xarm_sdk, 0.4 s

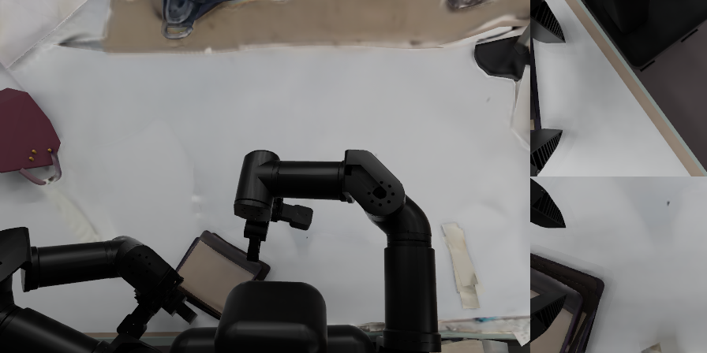R 342 37 51, -20 8 -98, -96 18 21, 75. L 203 248 -7, 0 0 -100, 62 79 0, 94. Camera -18 -4 1198, 44 1 -90, -1 -100 -2
right.set_servo_cartesian([342.1, 36.5, 51.3, 167.9, 2.5, -100.9])
right.set_gripper_position(677)
left.set_servo_cartesian([203.5, 247.5, -7.1, 180.0, -0.2, 142.0])
left.set_gripper_position(850)

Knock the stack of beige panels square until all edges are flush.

right.set_servo_cartesian([333.2, 25.1, 54.8, 172.3, 2.5, -92.7])
right.set_gripper_position(847)
left.set_servo_cartesian([222.6, 253.3, -6.4, 179.9, -0.2, 132.0])
